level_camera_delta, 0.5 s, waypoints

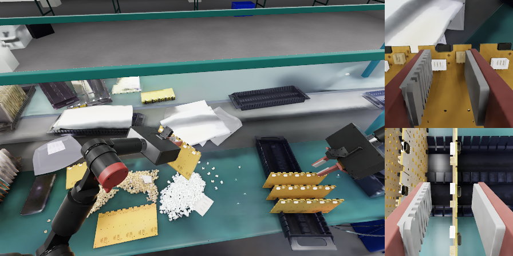R 422 530 338, -50 86 0, 0 0 100, 28. L -59 485 422, 51 61 61, 75 2 -66, 22. Base. Head 0 45. Camera 685, 0 70 71, 100 0 0

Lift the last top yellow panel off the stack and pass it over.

R500500500500500500500 L525504477499507498478 B500500500 E500499
